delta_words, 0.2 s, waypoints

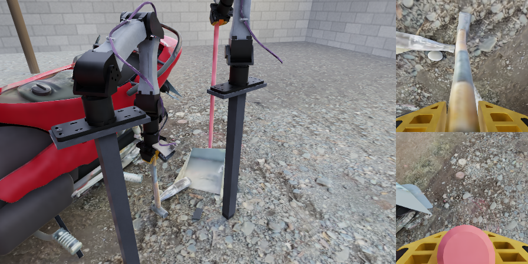R 89 74 1237, -24 67 71, 95 1 31, 23. L -181 538 781, -6 100 5, -54 1 -84, 22. Camera 853, 0 47 88, 100 0 0

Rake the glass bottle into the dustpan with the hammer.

R right 0 tipaway 0 close 23 L left 15 down 16 away 9 tipaway 3 tipleft 4 close 22
